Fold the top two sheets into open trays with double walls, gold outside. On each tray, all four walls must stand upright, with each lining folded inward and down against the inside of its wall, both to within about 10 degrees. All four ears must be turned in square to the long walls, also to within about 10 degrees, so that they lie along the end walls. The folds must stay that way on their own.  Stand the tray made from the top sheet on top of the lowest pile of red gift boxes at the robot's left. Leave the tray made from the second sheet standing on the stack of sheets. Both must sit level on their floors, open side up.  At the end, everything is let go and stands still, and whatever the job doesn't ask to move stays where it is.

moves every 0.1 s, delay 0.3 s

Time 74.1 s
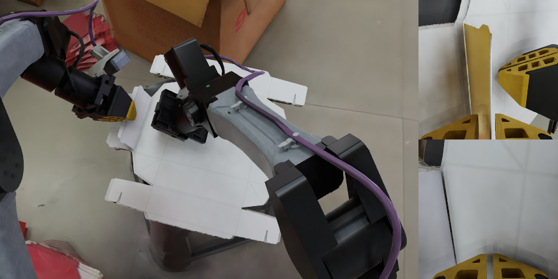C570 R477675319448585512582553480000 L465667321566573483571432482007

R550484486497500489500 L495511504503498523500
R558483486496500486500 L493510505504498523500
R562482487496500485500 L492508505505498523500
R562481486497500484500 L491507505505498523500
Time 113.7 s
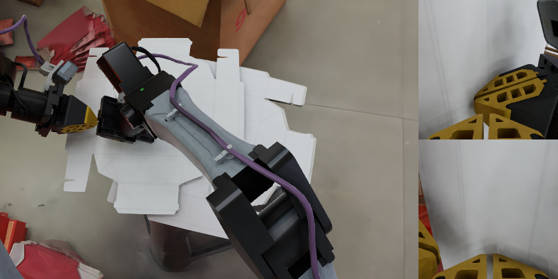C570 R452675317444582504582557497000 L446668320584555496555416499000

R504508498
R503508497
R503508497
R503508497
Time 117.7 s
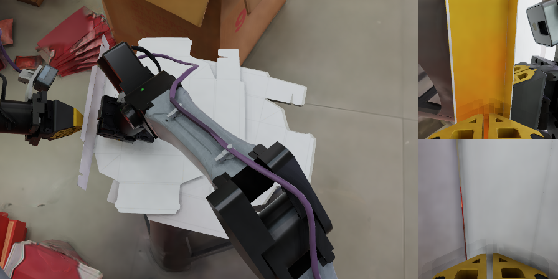C570 R451675317443582505582557497000 L443666318584553512553415502000

R504508496498500498500 L507500507504499501500
R504508496498500498500 L508501507504500501500
R504508496498500498500 L507501507504500501500
R504508496498500498500 L504501507504500500500
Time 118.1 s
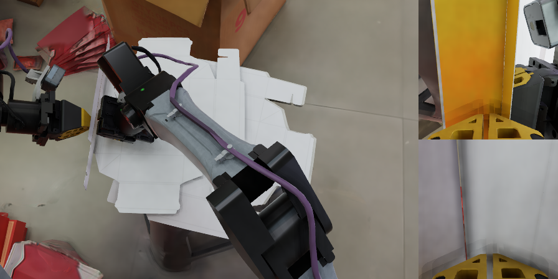C570 R451675317443582505582557497000 L446666318584553511553415503000

R504508496498500498500 L501500507504499500500
R504508496498500498500 L500500507504499501500
R504508496498500498500 L500500507505500501500
R504507496498500498500 L500500507505500501500
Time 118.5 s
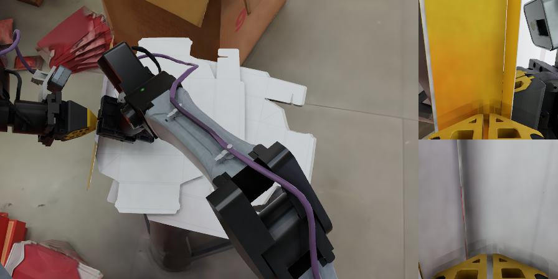C570 R451675317443582505582557497000 L448667318584553511553415503000

R504507496498500498500 L500500506505500501500
R504507496498500498500 L500500506504500500500
R504508496498500497500 L500499504
R504507496498500498500 L500499503
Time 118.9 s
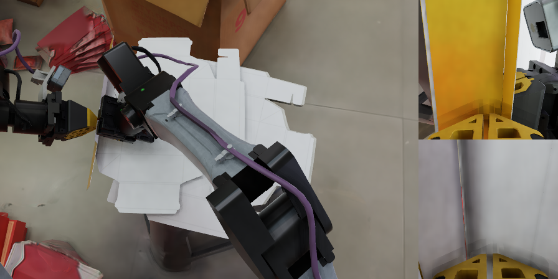C570 R451675317443582505582557497000 L448667319584553513553415502000

R504508496498500498500
R504507497498500498500
R504507496498500498500
R506493497498500498500 L492501505
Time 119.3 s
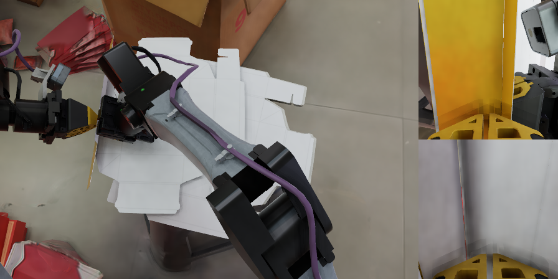C570 R451675317443582505582557497000 L448667319584553514553415500000

R509478498498500497500 L484503510
R511466499498500498500 L478505512
R524467506500501493500 L476515508497501499500
R535468514504502489500 L475526500493500498500
R531469515505501491500 L481525494491500498500
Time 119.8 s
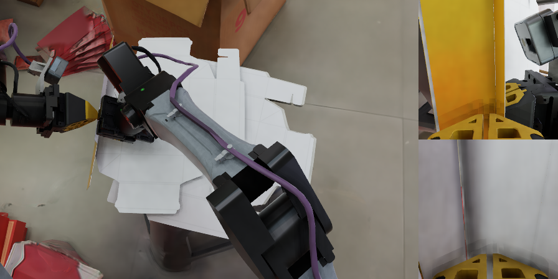C570 R452675317444583504583556497000 L446664325583554517555417494000

R537469518507501489500 L486529490492501498500
R543470520509501486500 L490533489492501498500
R538470518508501488500 L492531489493501499500
R544470521509502486500 L493533488493501499500
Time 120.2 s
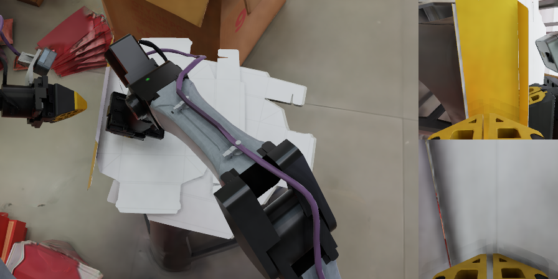C570 R459675318452587504587548495000 L440668328583553517554416495000

R548470522510502484500 L493532490495501500500
R541471518509502487500 L493530491495501500500
R531478514507501490500 L493532492495500500500
R521485509505500494500 L493533493496500501500
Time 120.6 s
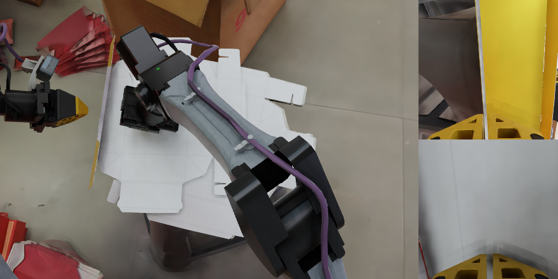C570 R468675322462592509592538496000 L440673327584552516553415496000

R514489505504500496500 L494530493497500501500
R514494505504500496500 L495528493497500501500
R514497505504500496500 L499525491496500501500
R514499505503500496500 L502524490495500500500
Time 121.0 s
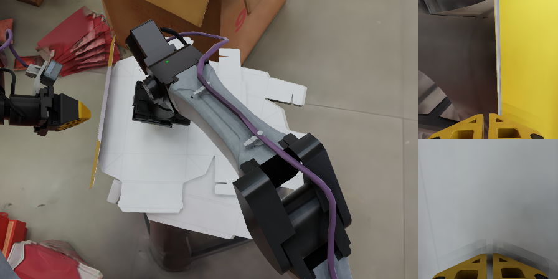C570 R472675325467594512594534496000 L440677327584552515553415496000

R515502504502500495500 L506523488494500500500
R515504503502500495500 L507521489494499500500
R514504503502500495500 L513518490494500500500
R515504503502500495500 L518513492494500500500
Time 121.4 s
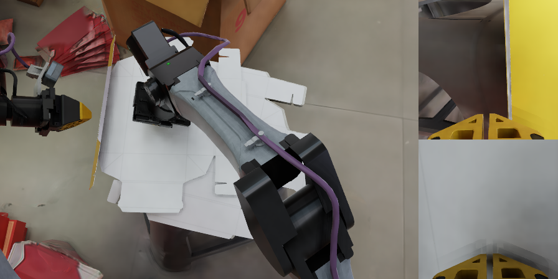C570 R472675325466593513594534496000 L440678327584552516554416495000

R515504503501501495500 L515504495496499500500
R515504504501501495500 L510496497497499500500
R515504503501501495500 L503485499
R514504503501500495500 L503480499
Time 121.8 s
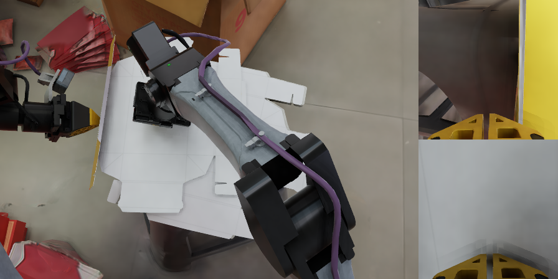C570 R472675325466593513594535497000 L446682325584552513553415498000

R514504503501500495500 L506475498
R514504503501500495500 L508473496497499499500
R514504503501500495500 L508479493495499499500
R514504502501500495500 L511482491494499498500
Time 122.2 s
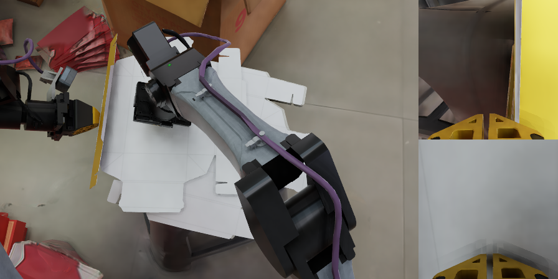C570 R472675325466593514594535497000 L446678326583553515555416496000

R514504502501500495500 L512487490493499498500
R514504502501500495500 L512489489493500497500
R514504502500501495500 L512491490493500497500
R514504502500501495500 L510493490494500497500
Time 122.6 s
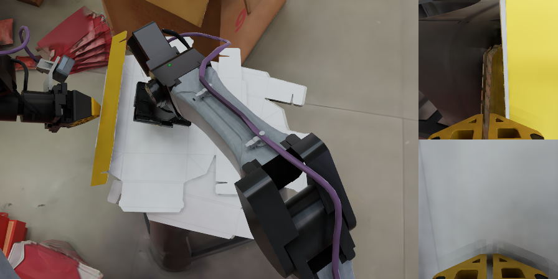C570 R472675325466593514594535497000 L447672327583554517555417495000

R514504502500500495500 L510494489493499498500
R514504502500500495500 L511494489494499498500
R514504502500501495500 L511494491494499499500
R514504502500501495500 L508496494496499499500
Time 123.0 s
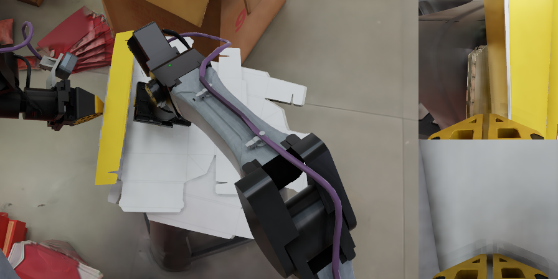C570 R472675325466593514594535497000 L450670327583553516555416495000

R514504502500501495500 L505498496497499499500
R514504503500501495500 L501500496
R514504502500501495500 L500500496
R514504502500501495500 L500500496
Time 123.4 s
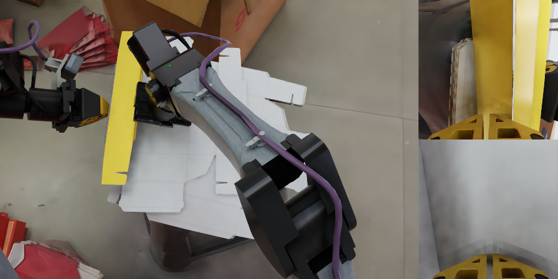C570 R472675325466593514594535497000 L453668325584553514554416498000

R514504502500501495500 L500500496
R514504502500501495500 L500500497
R514504502500501495500
R514504502500501495500
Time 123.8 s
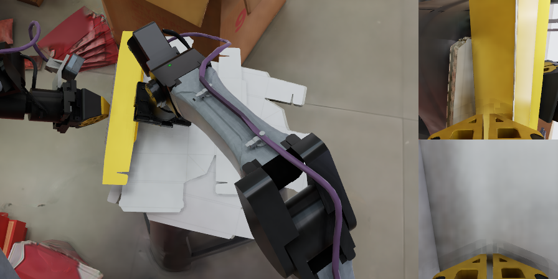C570 R472675325466593514594535497000 L453668325584553514553415499000

R514504502500501495500
R514504502500501495500
R514504502500501495500
R515492502500501495500 L491495500
R515480502500500495500 L483489500
R516465502500500495500 L483486500498502503514
R516450504501500496500 L483485501497503506507
R511447505 L488490499496504507500
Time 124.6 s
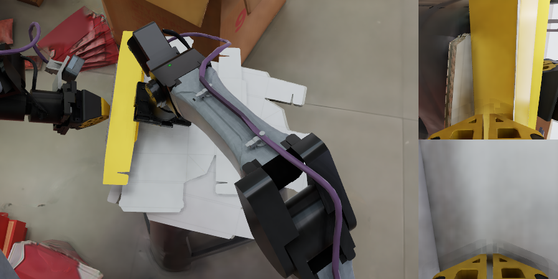C570 R473675325466593514594534497000 L453668324584553513553415500000

R508442503503499500500 L492494495493506511500
R508440500504499501500 L493495494491507514500
R515443499503499501500 L493493496491507517508
R521445501503498502500 L494493496490508518508
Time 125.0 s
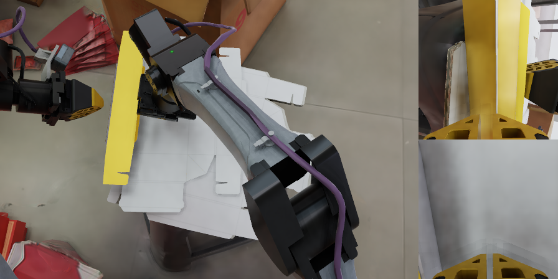C570 R476668326471595513595530495000 L449663326582556513556417500004

R532447499503499502500 L496494494489507518510
R540448495503499504500 L495494494489505517506
R540453490503499504500 L494497492489503515500
R538458489503498505500 L493496492490503515505
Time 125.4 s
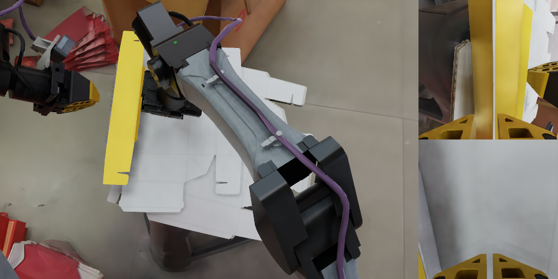C570 R481665325474596510596527493000 L448659328574567506567426498014

R535462490503497506500 L494495494491503516505
R530465492503497507500 L494493495492503515500
R530464493504497509500 L495493495493502516505
R530464493505497510500 L495493495493502516505
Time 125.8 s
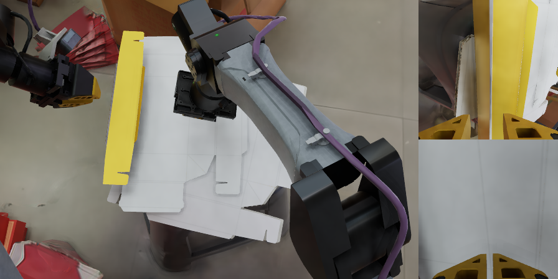C570 R497663320478597506597522489000 L448658328565576500576435500021

R528464493505497511500 L494493495493502516500
R528464494505497511500 L495492497494502516506
R529465494505497511500 L495493496494501517506
R527467493505497511500 L495494495494501516500
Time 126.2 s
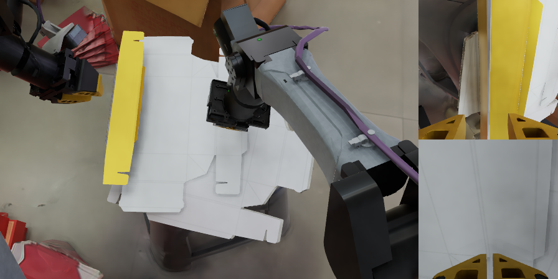C570 R511663316478597502596523486000 L449656329556583496583444500026

R528467492505497511500 L497495495495501517505
R529468491506497511500 L497494496496500517505
R526468492506497511500 L497495497497500517500
R528469492507497511500 L497495498498500517505
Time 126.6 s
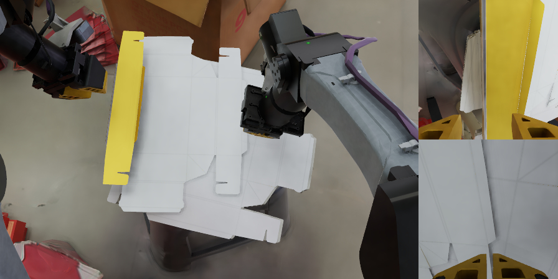C570 R523663312474597500595526483000 L451655329547588493588453499033

R529469492507497512500 L497496499499500518505
R527470491507497511500 L496497499500500518500
R528471491507498511500 L496497500501499518505
R529471489507498511500 L495499501501499518505
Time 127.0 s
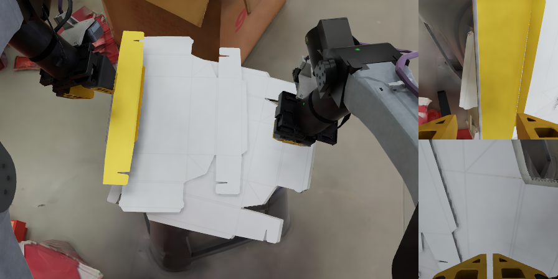C570 R536662309470595500594530481000 L453655328536593491593464499040

R526472489507498511500 L494501502501499517500
R528472488507498511500 L495504503502499518506
R527472487507497511500 L495505503503498518506
R524472486506497511500 L494504504503498518500
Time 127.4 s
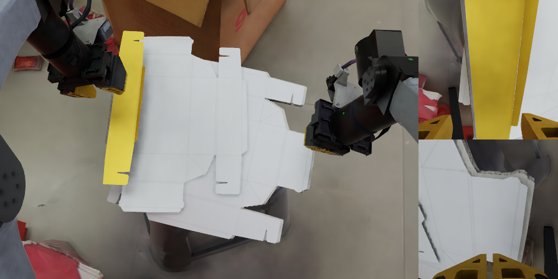C570 R549662306465594502591535478000 L456653327525596492597474498045

R513471489506497510500 L492503505503498514500
R508471490506497509500 L490503506504498513505
R504472490506497509500 L490502506504498513505
R505473490506497509500 L491502506504499512500
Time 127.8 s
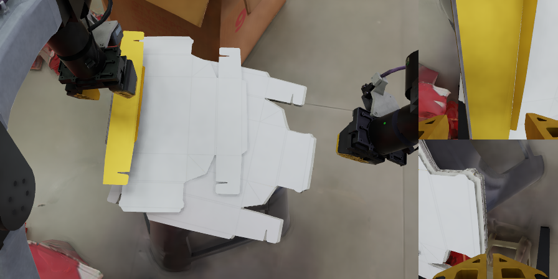C570 R561663303461592505589539477000 L458654326515599492599485497050

R506473491506498508500 L493501506504499511500
R503472493506498508500 L492501506503499511500
R500473493505498508500 L491501505503499510500
R498473494505499508500 L491501506503499510500
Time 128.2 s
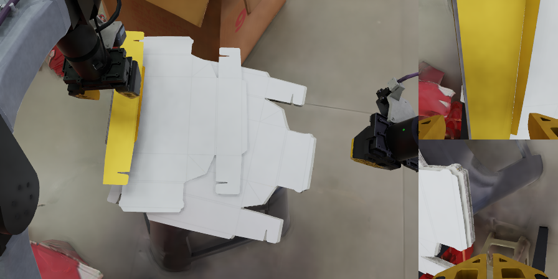C570 R565663301458591506588542478000 L459654327510599494599490498055

R499474494505499507500 L491501506503499509500
R499474495505499507500 L491501505503500509500
R497475495505499507500 L491501505503500509500
R494475495504499507500 L491501505503500508500
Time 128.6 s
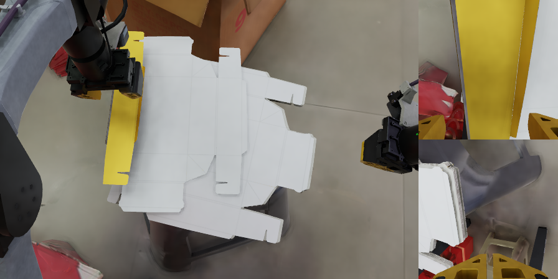C570 R568662300457590507587543478000 L459655327507600494600493498055

R492475496504499507500 L491500505503499508500
R491475496504499507500 L492500505503499506500
R491475497504499506500 L494500503502500505500
R491475497504499506500 L497500502501500503500
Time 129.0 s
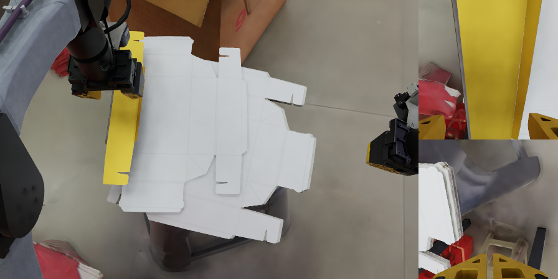C570 R570662299456590507587544478000 L459655327503600496600496498055

R491475497504499506500
R493477498504499505500
R495481500503499504500
R497489501502500502500
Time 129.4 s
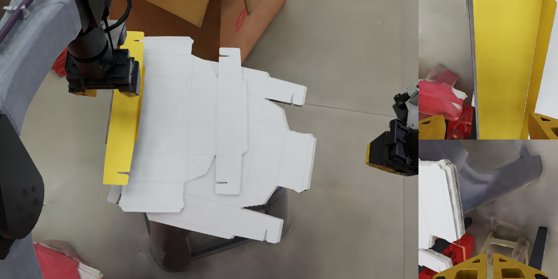C570 R569661299454589507586546479000 L457655328499600498600501498055

R499495502
R501497504
R501498504
R502498503
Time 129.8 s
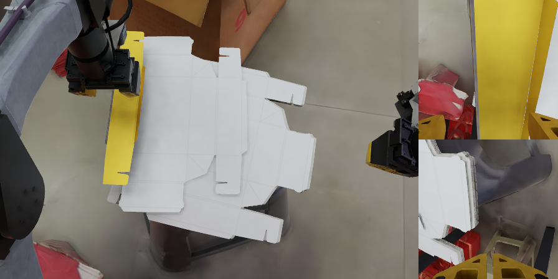C570 R567657298451587509584550480000 L457655328499600498600501498055

R501499502
hold
hold
hold
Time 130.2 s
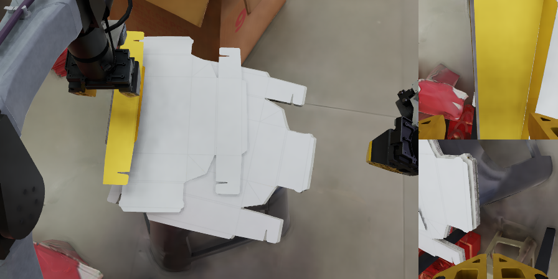C570 R568656298451587510584550480000 L457655328499600498600501498055

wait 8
L498507500500500500490
L497514500500500500490
L498523500500500500495
L497531498
L497534498
L498532499
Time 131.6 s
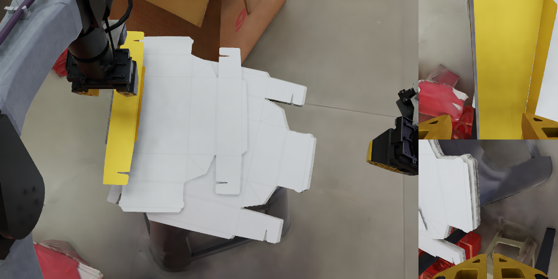C570 R568656298451587510584550480000 L457656329499600499600501498046

L498530500
L498528500
L499528499
L499528497497500500500
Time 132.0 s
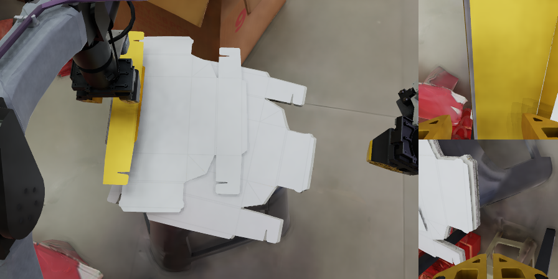C570 R568656298451587510584550480000 L457662328499600499600501498046

L499528495496500500500
L499530494495500501500
L500531494495500501500
L500532493495500501500
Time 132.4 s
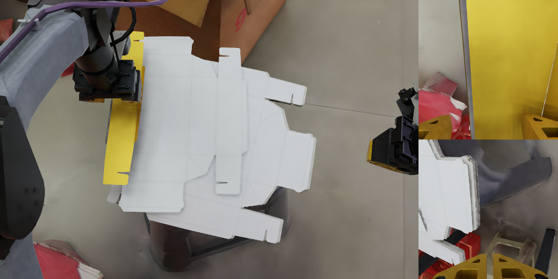C570 R568656298451587510584550480000 L457664329499600502600501498046

L500529493495500500500
L500526492495500500500
L499524492495500500500
L499524492495500501500
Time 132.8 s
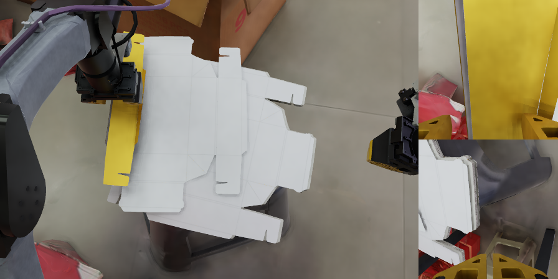C570 R568656298451587510585550480000 L457666329499600502600501498046

L499523492494500501500
L499523492494500501500
L499520492495500501500
L499513493496500500500
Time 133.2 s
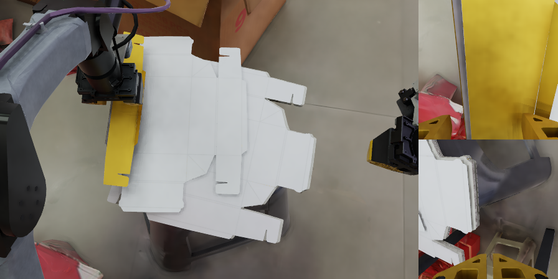C570 R568656298452587510585549480000 L457667330499600502600501498046

L500504496
hold
hold
L503499500500500500488
